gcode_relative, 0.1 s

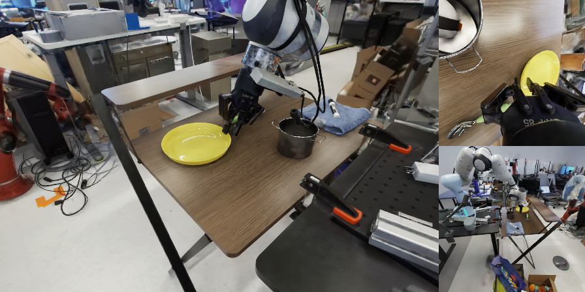R 615 90 32, 9 44 -90, 24 86 44, 29. Camera 211 464 376, 63 -51 -58, -65 -76 -3

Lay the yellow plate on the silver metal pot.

G91 G1 X-0.4 Y-0.2 Z-0.2 A0.0 B0.0 C0.0 S29.3
